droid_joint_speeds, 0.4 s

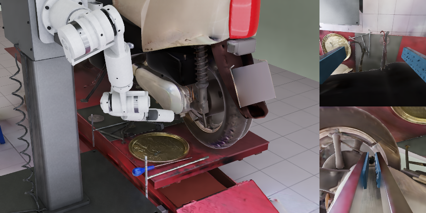R joints -73 111 36 -39 -83 44 -95, 520 -10 184, 93 13 -35, -24 92 -29, 9. L joints 28 63 -53 -106 -74 132 115, 352 422 425, -3 -2 -100, -6 100 -2, 94. Camera -493 -1502 1036, 48 77 -41, 85 -53 0

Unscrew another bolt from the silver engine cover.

[-0.01, -0.02, -0.02, -0.06, 0.07, 0.02, -0.60, 0.98, 0.00, 0.00, 0.00, 0.00, 0.00, 0.00, 0.00, 0.00]
